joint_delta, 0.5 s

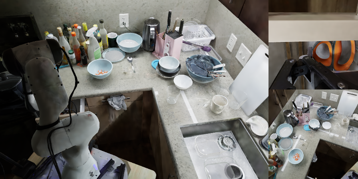R joints 50 38 3 -136 10 174 13, 280 381 -104, -5 4 -100, -50 86 6, 73. Camera -285 -382 1015, 64 24 -73, 35 -94 0

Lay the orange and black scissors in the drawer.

R504525494518499507503460
